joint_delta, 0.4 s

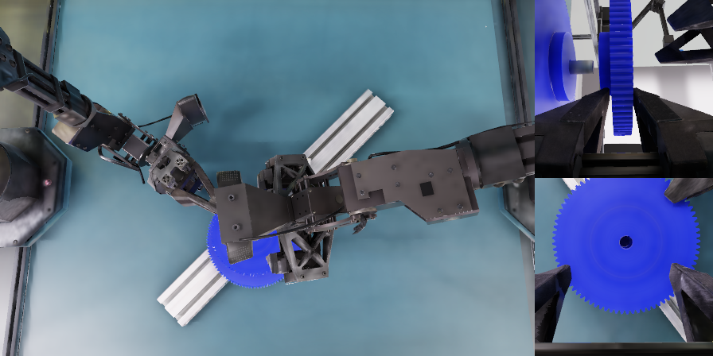R joints 11 12 8 2 44 0, -87 17 156, -8 44 -89, 99 17 -1, 69. L joints 19 26 56 -123 83 84, -49 88 104, -58 -81 1, 0 1 100, 14. Camera -164 0 787, 23 3 -97, 1 -100 -3

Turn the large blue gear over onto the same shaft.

R499499500500499500502 L497504502498502503486
